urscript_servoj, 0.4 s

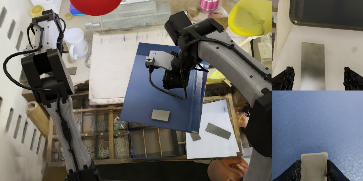R joints 30 105 95 -68 -15 -49, 312 8 152, 4 33 -94, 99 -16 -2, 31. L joints 20 141 125 -69 -23 -79, 446 465 42, -6 40 -91, 99 16 1, 56. Camera -111 24 816, 51 11 -86, 7 -99 -8
servoj([0.5311, 1.8321, 1.6604, -1.1853, -0.2674, -0.8541]) # right
rq_move(171) # right
servoj([0.3428, 2.4578, 2.1903, -1.2046, -0.4092, -1.3713]) # left
rq_move(103) # left

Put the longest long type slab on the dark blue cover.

servoj([0.5293, 1.8427, 1.6554, -1.1717, -0.2625, -0.8518]) # right
rq_move(255) # right
servoj([0.3428, 2.4716, 2.1998, -1.2285, -0.4198, -1.3800]) # left
rq_move(102) # left
